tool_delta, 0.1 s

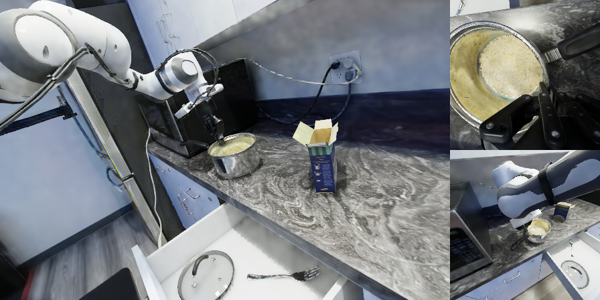R -97 263 773, 12 98 -19, -50 22 84, 7. Camera 356, -11 36 93, 95 30 0

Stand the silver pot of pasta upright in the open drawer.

R517491466501501500494
